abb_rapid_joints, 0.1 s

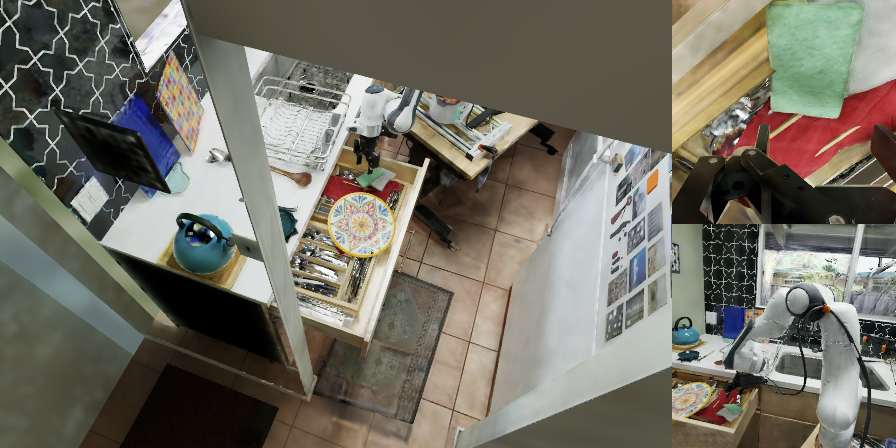R joints 6 11 -1 -141 43 165 -27, 537 25 172, 27 18 -95, 14 96 22, 76. Camera 1392 833 1693, -34 -39 -86, -75 66 -1
MoveAbsJ [5.7,10.6,-1.4,-140.5,43.2,165.4,-27.1], vmax, fine, tool0;
g_MoveTo 76.1;

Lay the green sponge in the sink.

MoveAbsJ [3.9,14.6,1.5,-138.6,50.0,167.7,-33.3], vmax, fine, tool0;
g_MoveTo 75.7;
